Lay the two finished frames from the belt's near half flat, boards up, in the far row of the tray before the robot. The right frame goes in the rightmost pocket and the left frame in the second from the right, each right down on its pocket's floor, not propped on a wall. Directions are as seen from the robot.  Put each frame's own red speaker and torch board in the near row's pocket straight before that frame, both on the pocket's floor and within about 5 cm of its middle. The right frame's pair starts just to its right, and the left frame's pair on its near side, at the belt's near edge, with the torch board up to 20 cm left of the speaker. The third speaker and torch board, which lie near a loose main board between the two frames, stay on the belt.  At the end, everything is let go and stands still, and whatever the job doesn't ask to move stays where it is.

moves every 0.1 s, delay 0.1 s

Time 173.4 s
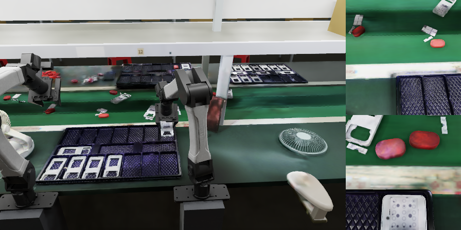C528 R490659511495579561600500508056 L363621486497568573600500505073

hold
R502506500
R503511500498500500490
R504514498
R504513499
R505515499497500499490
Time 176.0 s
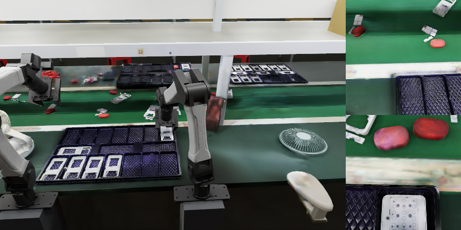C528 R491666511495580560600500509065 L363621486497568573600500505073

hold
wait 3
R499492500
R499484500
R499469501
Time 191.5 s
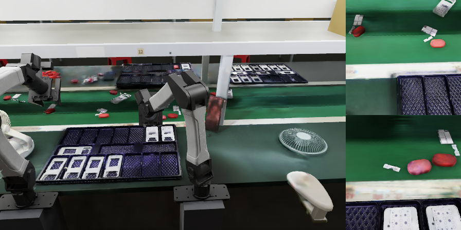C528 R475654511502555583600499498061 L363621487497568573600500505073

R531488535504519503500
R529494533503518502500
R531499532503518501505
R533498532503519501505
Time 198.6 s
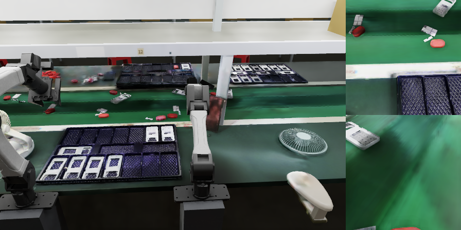C528 R551666569575548545552500415074 L363621487497568573600500505073

R500502499
hold
hold
hold
R500500500501500500460
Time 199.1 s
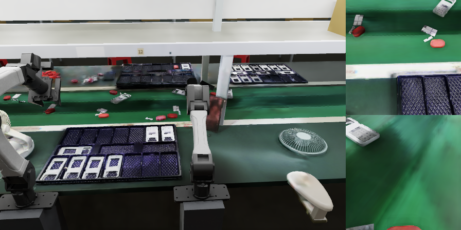C528 R551667569575549545552499415074 L363621487497568573600500505073

R500500500501500500460
R501499498499501500460
R501499496498501499460
R501498497499501499460
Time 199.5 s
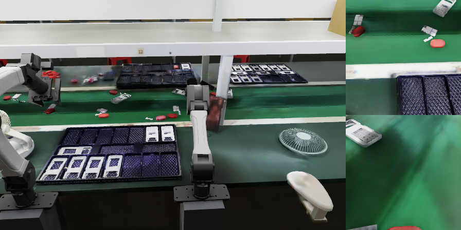C528 R551667570574548547552502415052 L363621487497568573600500505073

R501498498499501499460
R501490498500501499490
R501481500503501499490
R496467501506500499490
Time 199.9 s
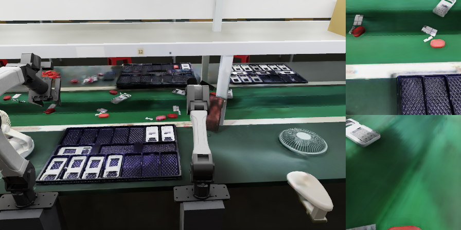C528 R551667569574549546552501415052 L363621487497568573600500505073

R491454502508499499490
R477449499510498500490
R467445498512498500490
R464447501513498500490
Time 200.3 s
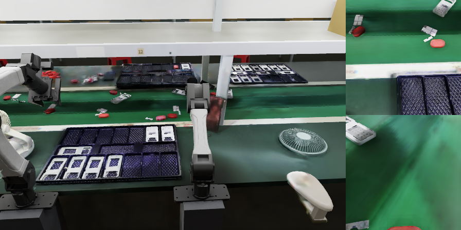C528 R550664565575550544552498415052 L363621487497568573600500505073

R455453502513497501490
R452461498512498501490
R459467497511499501490
R458469495511499502490
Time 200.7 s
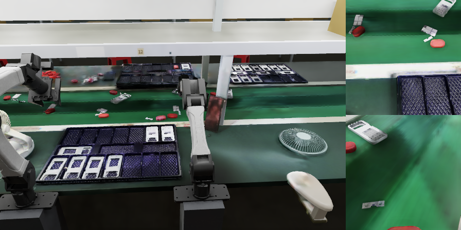C528 R537659562573548548556499417052 L363621487497568573600500505073

R457469493511499502490
R454468492511498502490
R464467498511499502490
R465467494511496503490
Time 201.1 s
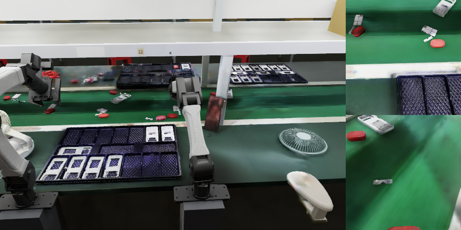C528 R525659558572548550558498419052 L363621487497568573600500505073

R465468489511494504490
R461468484510492504490
R465468492510493504490
R465470489509490505490
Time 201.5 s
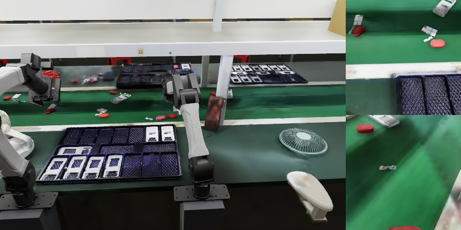C528 R517658550568548555563499422052 L363621487497568573600500505073

R466473483508486505490
R469475481506485505490
R466475478505481505490
R465476475504478505490
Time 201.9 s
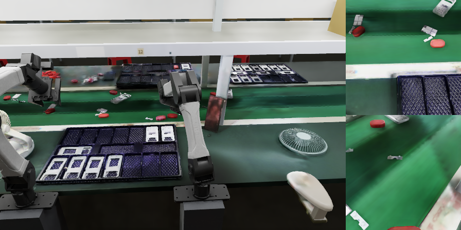C528 R511657542560548563572502430052 L363621487497568573600500505073

R470478479503481504490
R471478478502478504490
R471479475503476505490
R475480481503480504490
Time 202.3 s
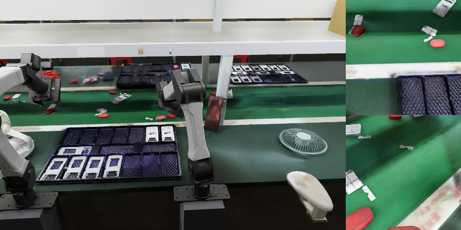C528 R507656531547551572583502445052 L363621487497568573600500505073

R474480481503478504490
R473481477503475504490
R475483468501472503490
R475481468501470504490
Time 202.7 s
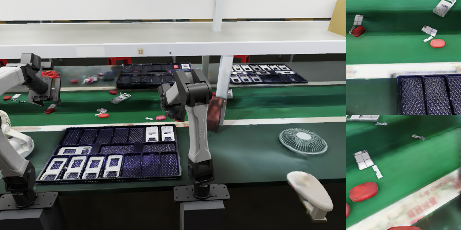C528 R505656520531555578593501462052 L363621487497568573600500505073

R475480469502469504490
R475482469502469504490
R477483469502469503490
R479484469502469503490
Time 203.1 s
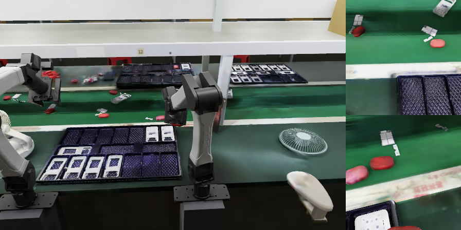C528 R502655507508559581599501490052 L363621487497568573600500505073

R480484469502468503490
R482484468502469502490
R483485467502469502490
R483486467503469502490
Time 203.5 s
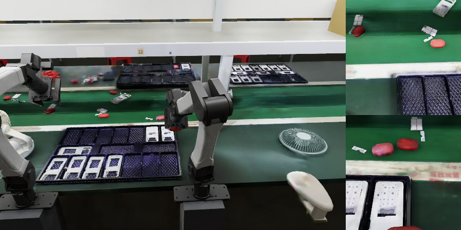C528 R501654494485562577598501518052 L363621487497568573600500505073

R484486468503469502490
R484487467503469501490
R484487467504468501490
R484486467505468502490
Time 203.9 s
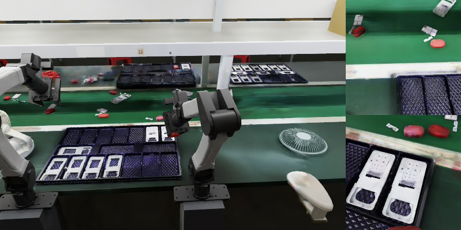C528 R500653481466566567590502544052 L363621487497568573600500505073

R484487467505469502490
R484487468505469501490
R485490468505469501490
R486491469506469501490
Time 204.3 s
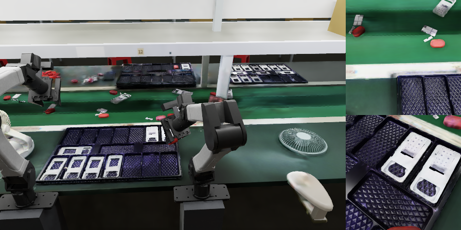C528 R499653468449569551573504568052 L363621487497568573600500505073

R486497468507469501490
R486500471508471502490
R487499481508477502490
R489503491507484503490
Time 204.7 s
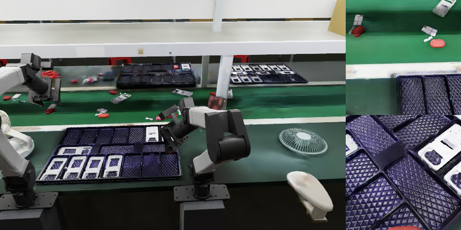C528 R498656457438570536553503585052 L363621487497568573600500505073

R491507498507489503490
R492510500506493503490
R493508501505494503490
R493504503505496503490
